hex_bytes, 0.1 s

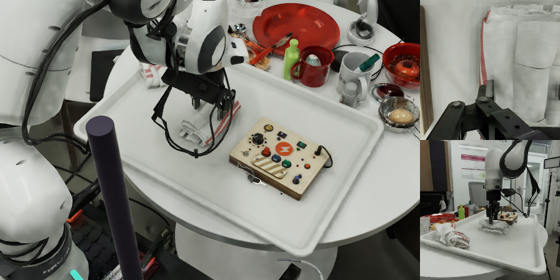R -1 973 920, 0 100 -2, -84 1 55, 64. Camera 1024, 0 76 65, 100 0 0

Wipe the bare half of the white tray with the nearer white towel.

7F58076A37FB8007EE000
